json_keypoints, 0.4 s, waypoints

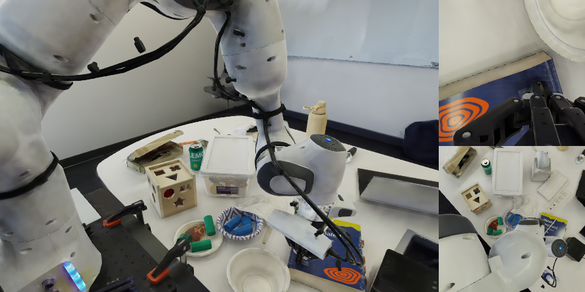R 457 -268 59, -1 5 -100, 0 100 5, 5. Camera -21 -459 622, 63 64 -44, 70 -71 -2
{"arm": {"points": [457.6, -273.0, 179.3, 456.9, -280.0, 58.9, 456.9, -255.2, 60.0]}}

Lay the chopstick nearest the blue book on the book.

{"arm": {"points": [456.4, -273.8, 179.0, 456.3, -287.2, 58.3, 456.1, -248.9, 60.1]}}
